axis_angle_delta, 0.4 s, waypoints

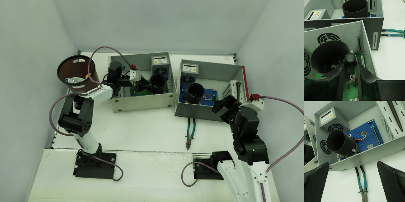R 209 -293 282, 92 -11 -38, -28 -86 -43, 88. L 357 52 199, 7 -99 -11, -99 -6 -14, 17. Camera -170 11 990, 48 3 -88, 6 -100 0

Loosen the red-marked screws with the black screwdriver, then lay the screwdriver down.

right position: 0.0 0.0 0.0; rotation: -0.04 -1.00 -0.04 0.1; gripper: 8.8
left position: 0.3 -0.1 -0.6; rotation: -0.06 0.23 0.97 24.0; gripper: 0.0
